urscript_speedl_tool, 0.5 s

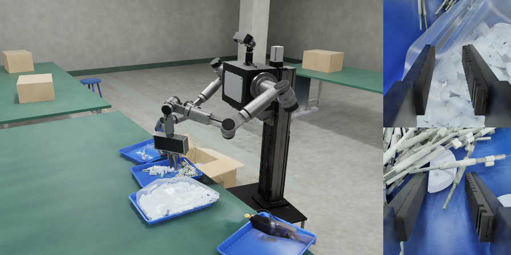R -65 847 1677, 33 64 -70, -90 0 -43, 28. L -89 746 1494, 6 99 15, 91 1 -41, 20. Camera 864, 0 34 94, 100 0 0

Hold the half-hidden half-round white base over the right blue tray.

speedl(in_tool([0.001, -0.004, 0.002, -0.02, -0.01, 0.03]), a=5) # right
rq_move(213) # right
speedl(in_tool([0.000, 0.000, 0.000, 0.00, 0.00, 0.00]), a=5) # left
rq_move(199) # left
